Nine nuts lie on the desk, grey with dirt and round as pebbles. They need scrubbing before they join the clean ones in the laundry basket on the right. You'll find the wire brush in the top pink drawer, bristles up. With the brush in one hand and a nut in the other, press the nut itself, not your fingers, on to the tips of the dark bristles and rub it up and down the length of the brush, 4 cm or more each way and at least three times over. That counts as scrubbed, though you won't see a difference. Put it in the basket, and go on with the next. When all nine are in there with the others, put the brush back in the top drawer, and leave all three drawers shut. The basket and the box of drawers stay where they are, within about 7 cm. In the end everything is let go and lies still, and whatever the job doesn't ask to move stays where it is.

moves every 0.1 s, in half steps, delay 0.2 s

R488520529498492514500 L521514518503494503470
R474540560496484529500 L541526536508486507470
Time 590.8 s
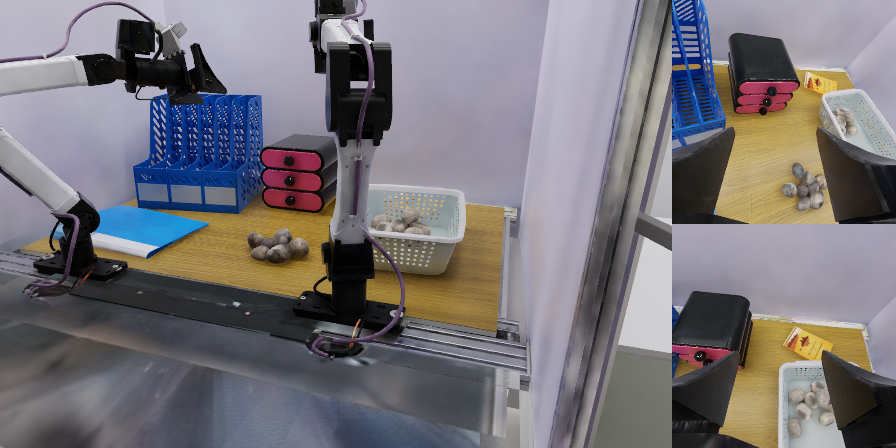C521 R509520555527517595596490474084 L428535554560513579577467446084

R470572598492480543500 L573560556507482517478
R469588624489480549500 L597582566507478522500
R469584632491480553500 L605598571506478527500
R468568634495480554500 L605598571507478525500
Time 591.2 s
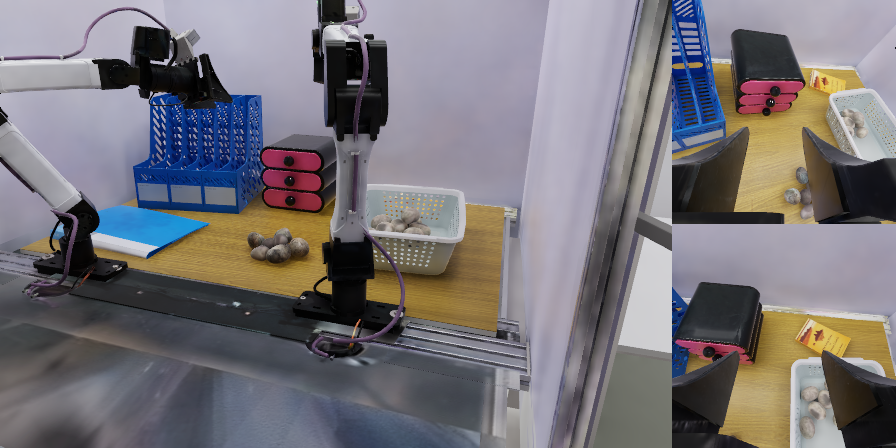C521 R508528561522524595598496478084 L433539557557515580580470448055

R469554632499480555500 L598576570511480521500
R471548634502482555500 L600558574514480515500
R463556627502484555500 L587542576515482510500
R457564622501484554500 L570538575513484509500
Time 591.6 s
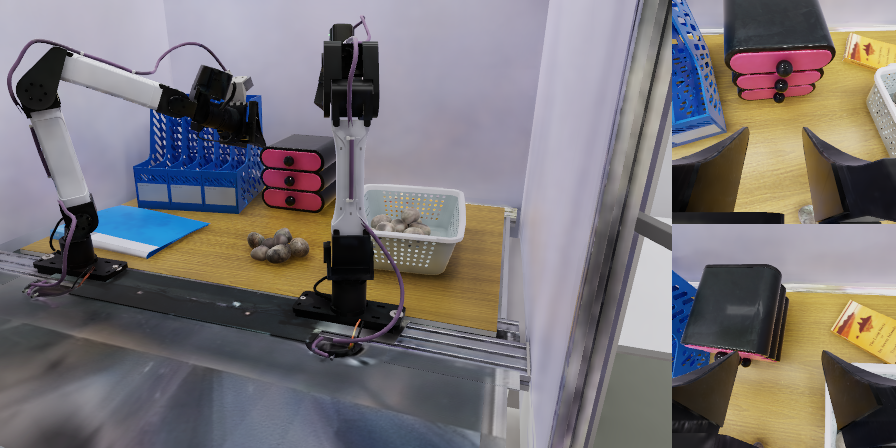C521 R505549581508541591597517484084 L450567566546533583589489455055

R452564604500484548500 L542524561512488505500
R454558592500486543500 L527508551510490501500
R468532567503490530500 L515482537511492496500
R480510554508494521500 L511462533511492491500
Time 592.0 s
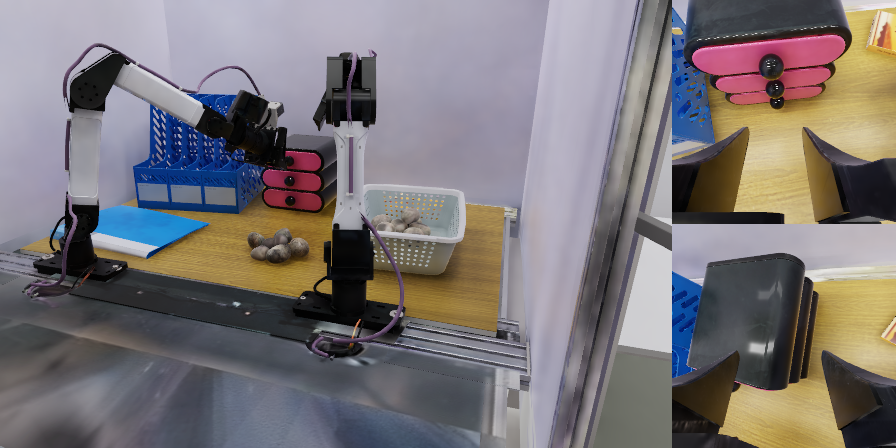C521 R500567599492548587591539487084 L461583574538538584591502458055

R492482536511498512500 L508454528512492489500
R498462527515498508500 L507454525511492488500
R502454523516500506500 L506458524511492491500
R503458518516500503500 L506460524509492489500
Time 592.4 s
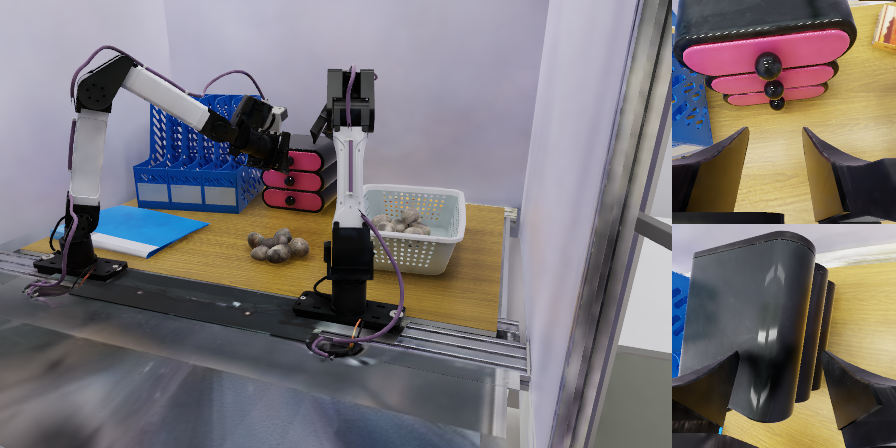C521 R496579606483552584586549487084 L463586576537538585591504459055

R504462517513500503500 L504464522508494491500
R505464515511500502500 L502478515505496494500
R504468514511500502500 L499494507
R505474512510500501500
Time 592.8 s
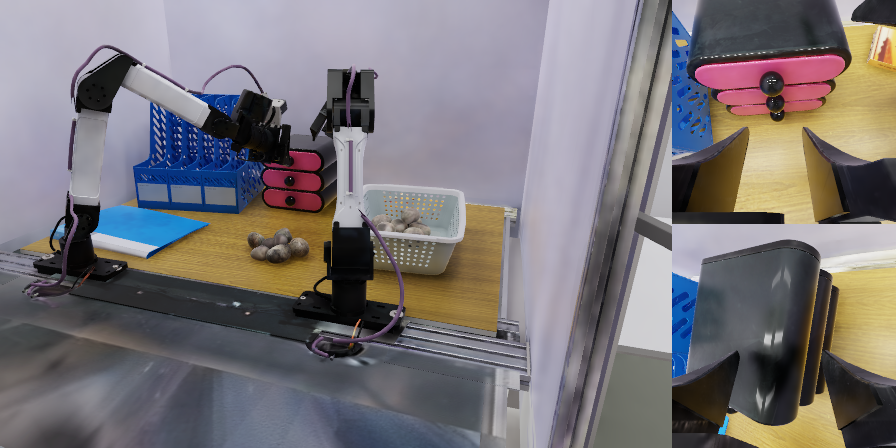C521 R495577607482550585586550488084 L463582578536534587592502461055

R503490505 L500506497
L501506496
L501506496
L500504497
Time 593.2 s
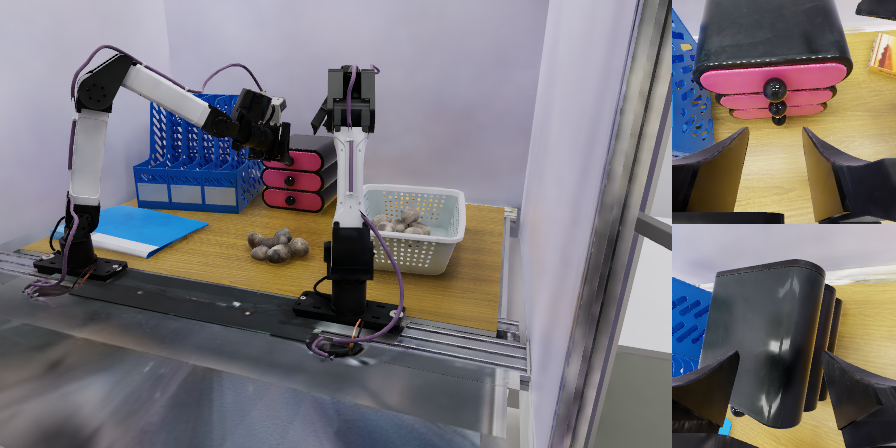C521 R496573608482546587585551491084 L463580579535532588593501462055

L500504497
L500504497
L500504497
L500504497
L500504497
L500504497
L500504497
L500504497
L500504497
L500504497
L500504497
L500504497
L500504497
R499512502 L511510523
R498520506503500500500 L524518548500504500500
R498530506 L530522572
R498536506 L533512587503500497500
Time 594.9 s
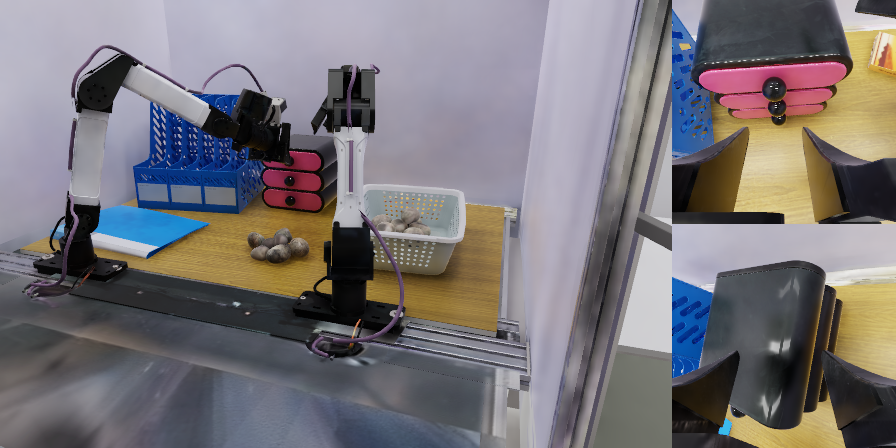C521 R496573609482545587585551491084 L464582580536533587592502462055

R499530504501500498500 L526490573505498494500
R499526504500500500500 L525474556505498491500
R501532498494500498500 L519468533506500490500
R502548491489500498500 L513468522505500491500
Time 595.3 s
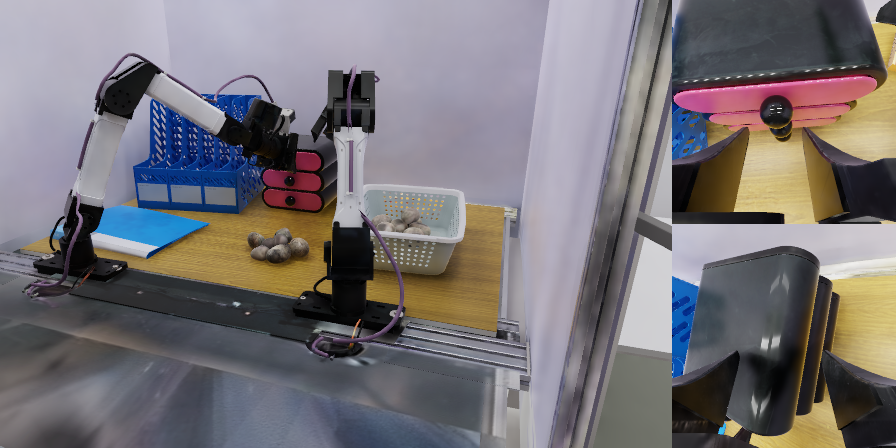C521 R496578608482546587585551490084 L466589589534537587592504462055

R504578480476500495500 L507476517505500494500
R508608467465500491500 L505476515505500494500
R511644448452500488500 L505476515505498494500
R512684428438498486500 L505476515505498494500
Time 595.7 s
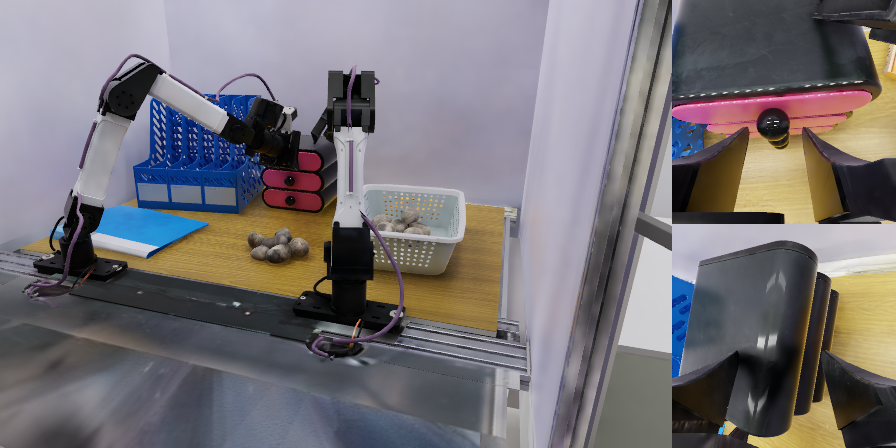C521 R496580608482547587585551490084 L468588591535536587592503462055

R514710417430498486500 L505478515505498494500
R515734404421498484500 L504484511
R515732407424498484500 L502492504501500498460
R515730407424498484500 L500500500500500500460
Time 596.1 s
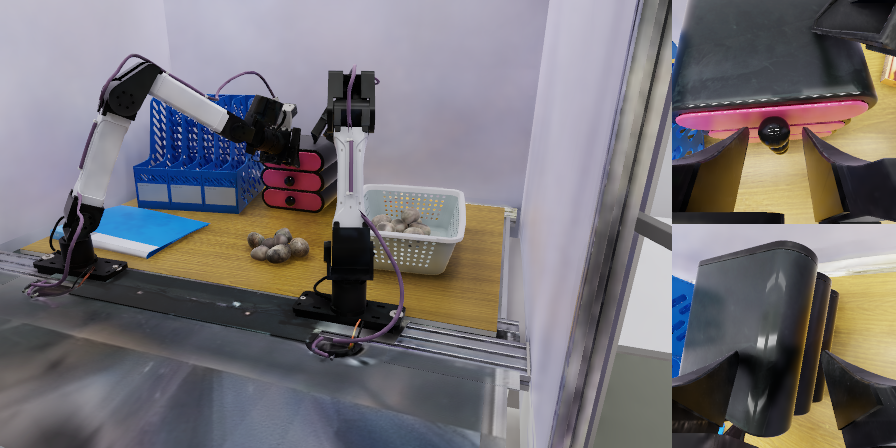C521 R496580608482547587585551490085 L468586593535533587593502462055

R514730406424498484500 L500502500499500502460
R514730406424498484500 L501502498499500502471
R514730406424498484500 L500502500499500502471
R514730406424498484500 L500502497499500502471
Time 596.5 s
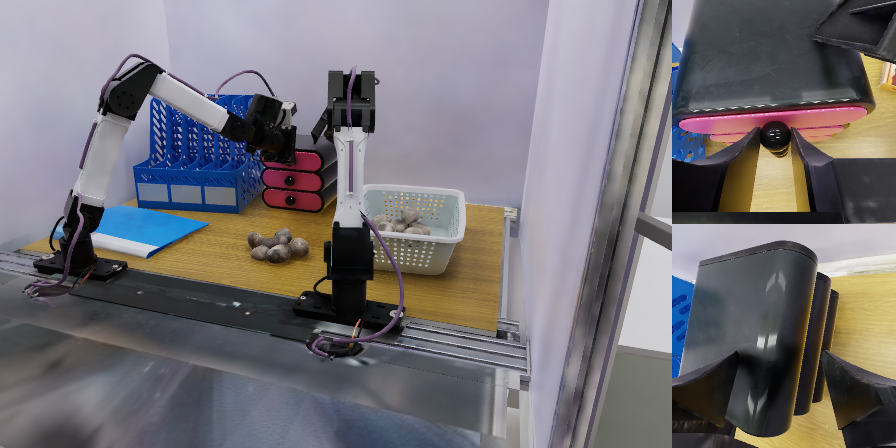C521 R496580608482547587585552490085 L468585594535532588593502462030

R518728409425500482500 L496502489
R521726412425502482500 L493500483500498500490
R524726415426504481500 L489500470
R527724417428504482500 L483500459
R530724417429506481500 L477502453
R531724419429506481500 L475502446
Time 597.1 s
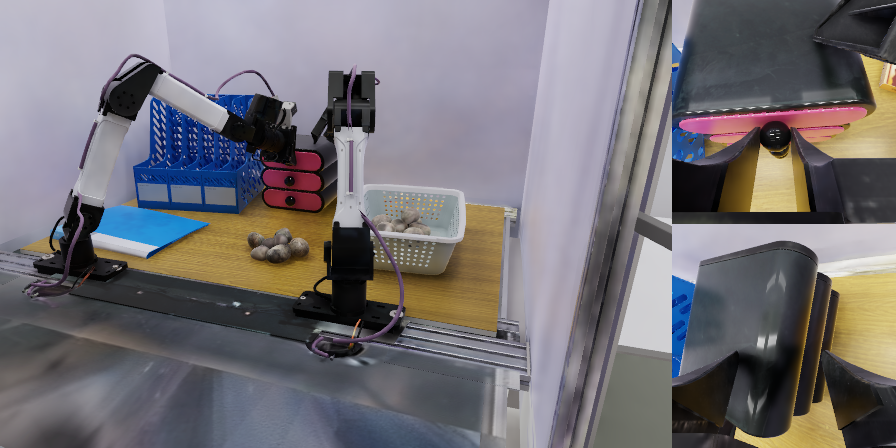C521 R496580608481546587585552491085 L468585594535532588593502462030

R526724416426504481500 L477502453
R521726412425502482500 L480502459499500502490
R522726411425502482500 L482502469
R521726412425502482500 L484502473
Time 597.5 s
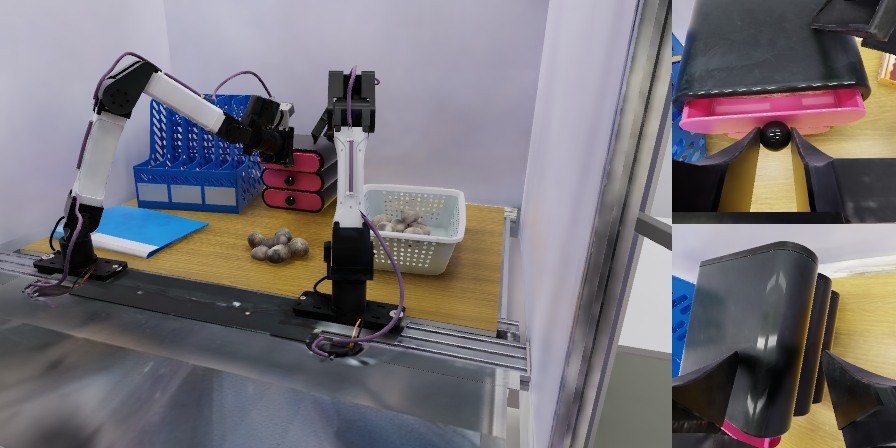C521 R496580608481546587585552491085 L467585590535532588593502463030

R522726411425502482500 L486502477
R522726411425502482500 L486502477
R522726411425502482500 L486502477
R522726411425502482500 L487502478
R524726412425502482500 L489502482
